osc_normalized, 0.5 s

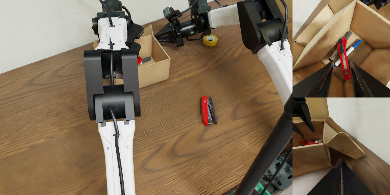R 603 -184 61, 40 87 -28, 91 -41 3, 0. L 529 -29 84, 32 -38 -87, -82 -57 -5, 40. Camera -93 260 694, 56 -32 -76, -50 -87 0

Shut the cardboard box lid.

[0.041, 0.136, -0.062, 0.004, 0.020, 0.005, 1.00, -0.024, 0.152, 0.134, -0.095, -0.052, 0.482, 0.16]
